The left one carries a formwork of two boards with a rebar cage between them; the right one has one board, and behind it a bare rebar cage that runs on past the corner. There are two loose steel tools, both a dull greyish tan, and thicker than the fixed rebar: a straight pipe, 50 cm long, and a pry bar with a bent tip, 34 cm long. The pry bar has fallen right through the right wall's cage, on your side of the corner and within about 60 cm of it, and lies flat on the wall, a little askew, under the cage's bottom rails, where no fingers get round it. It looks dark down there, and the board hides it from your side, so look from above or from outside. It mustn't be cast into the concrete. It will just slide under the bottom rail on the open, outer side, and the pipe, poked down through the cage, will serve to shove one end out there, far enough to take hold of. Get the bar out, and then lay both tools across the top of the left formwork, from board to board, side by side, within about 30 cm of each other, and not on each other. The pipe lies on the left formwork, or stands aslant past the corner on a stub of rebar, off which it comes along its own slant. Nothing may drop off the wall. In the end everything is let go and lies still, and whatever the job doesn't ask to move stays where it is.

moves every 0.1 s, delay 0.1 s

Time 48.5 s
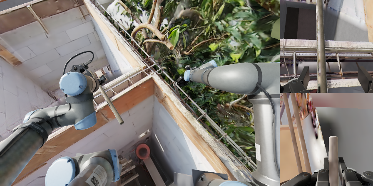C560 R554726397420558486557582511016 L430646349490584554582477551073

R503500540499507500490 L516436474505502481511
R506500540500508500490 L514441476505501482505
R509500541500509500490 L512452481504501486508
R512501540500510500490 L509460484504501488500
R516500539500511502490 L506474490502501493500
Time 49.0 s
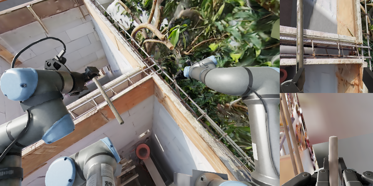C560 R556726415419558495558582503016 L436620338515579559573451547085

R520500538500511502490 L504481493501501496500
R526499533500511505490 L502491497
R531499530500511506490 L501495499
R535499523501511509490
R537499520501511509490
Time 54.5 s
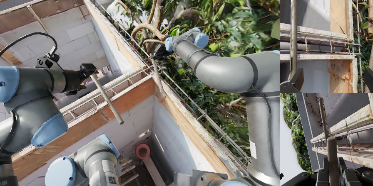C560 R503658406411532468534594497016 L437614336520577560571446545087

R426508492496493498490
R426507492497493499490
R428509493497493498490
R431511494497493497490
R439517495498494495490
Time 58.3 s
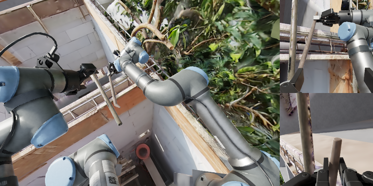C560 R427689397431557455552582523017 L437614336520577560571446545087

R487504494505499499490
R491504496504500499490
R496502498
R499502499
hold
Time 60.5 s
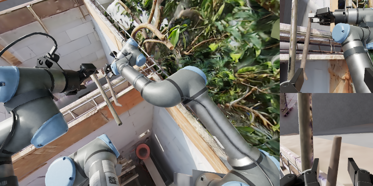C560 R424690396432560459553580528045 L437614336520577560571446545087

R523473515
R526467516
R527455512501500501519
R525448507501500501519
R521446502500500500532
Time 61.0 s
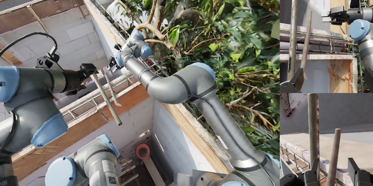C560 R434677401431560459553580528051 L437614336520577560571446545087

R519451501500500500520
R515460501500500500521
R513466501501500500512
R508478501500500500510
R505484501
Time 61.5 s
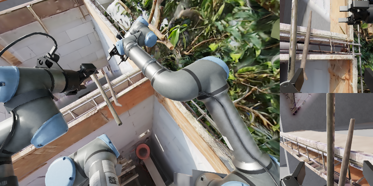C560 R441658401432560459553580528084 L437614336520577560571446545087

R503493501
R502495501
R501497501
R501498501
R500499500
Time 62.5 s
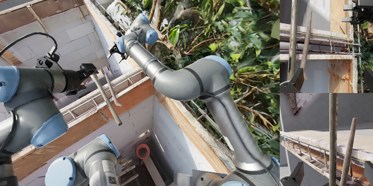C560 R442655401431560459553580528087 L437614336520577560571446545087

hold
hold
hold
hold
hold
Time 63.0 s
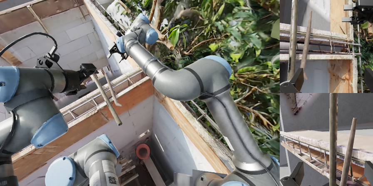C560 R442655401431560459553580528087 L437614336520577560571446545087

hold
hold
hold
hold
hold
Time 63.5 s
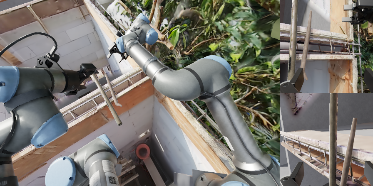C560 R442655401431560459553580528087 L437614336520577560571446545087

done
